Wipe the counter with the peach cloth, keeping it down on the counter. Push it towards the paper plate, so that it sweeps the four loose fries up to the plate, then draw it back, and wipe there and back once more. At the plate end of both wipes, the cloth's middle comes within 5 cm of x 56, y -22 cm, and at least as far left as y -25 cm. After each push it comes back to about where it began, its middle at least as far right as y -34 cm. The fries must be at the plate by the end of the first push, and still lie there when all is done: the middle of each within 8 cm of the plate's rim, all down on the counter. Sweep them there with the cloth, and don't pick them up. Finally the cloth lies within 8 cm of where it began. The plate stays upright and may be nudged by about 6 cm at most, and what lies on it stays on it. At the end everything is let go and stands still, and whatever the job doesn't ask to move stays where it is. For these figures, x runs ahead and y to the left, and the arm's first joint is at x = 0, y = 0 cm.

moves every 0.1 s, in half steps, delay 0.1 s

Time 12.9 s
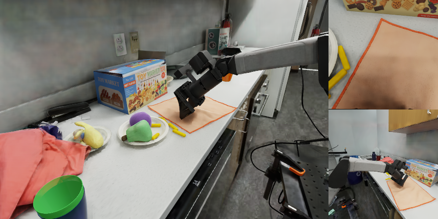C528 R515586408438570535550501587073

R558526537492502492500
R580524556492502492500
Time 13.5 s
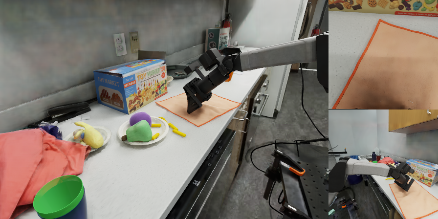C528 R526586421436569535551503586073

R626526576491498490500
R610526567491496490500
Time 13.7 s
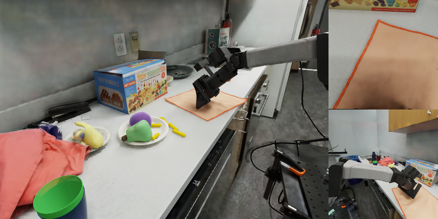C528 R536586430437569536552503585073

R585526549493494490500
R570528535493494490500
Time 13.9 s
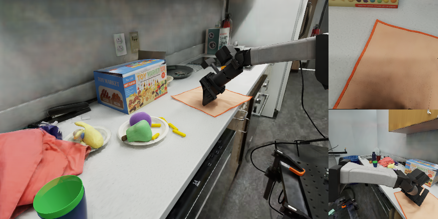C528 R544586436437569536552503585073

R549528513493494490500
R535526505493496490500
